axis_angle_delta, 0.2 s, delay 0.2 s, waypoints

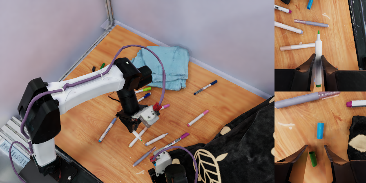R 191 -67 21, 27 53 -81, 86 -51 -4, 30. L 265 101 129, -42 -61 -67, -91 24 34, 12. Camera 148 2 772, 36 24 -90, 54 -84 -1

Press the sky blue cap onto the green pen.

right position: 1.9 2.2 2.4; rotation: 0.75 -0.66 0.04 7.7; gripper: 3.0
left position: 0.0 0.0 0.0; rotation: 0.40 0.46 0.79 0.8; gripper: 0.0
